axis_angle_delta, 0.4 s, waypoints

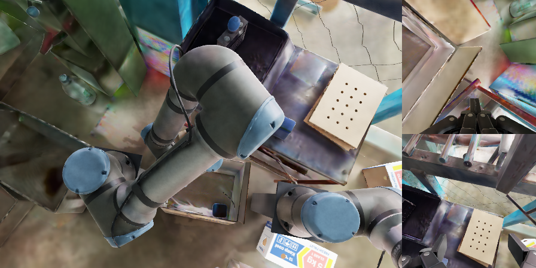R 367 -372 1042, 48 0 -88, 0 -100 0, 88. L 200 90 434, 32 30 -90, 71 55 44, 0. Camera 3 14 1527, 20 4 -98, 19 -98 0

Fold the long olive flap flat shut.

left position: -6.7 -0.5 -2.8; rotation: 0.56 0.72 -0.40 3.4
